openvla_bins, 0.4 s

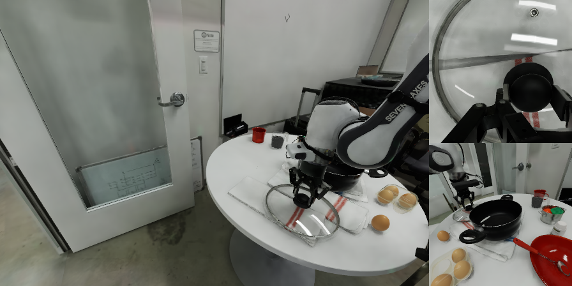R 316 196 611, -2 90 43, 59 36 -72, 46. Camera 516, 1 -89 -46

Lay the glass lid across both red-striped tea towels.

128 133 131 127 128 129 17
